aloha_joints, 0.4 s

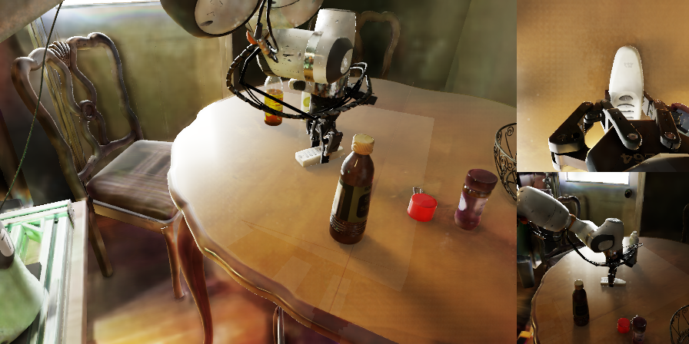R joints -3 61 34 -80 -40 130 -138, 662 277 15, 0 1 -100, 0 -100 -1, 49. Camera 233 -405 485, 30 78 -55, 93 -36 0
[-0.059, 1.069, 0.595, -1.389, -0.698, 2.266, -2.416, 0.55]

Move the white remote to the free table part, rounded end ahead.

[-0.054, 1.067, 0.594, -1.394, -0.709, 2.262, -2.397, 0.86]
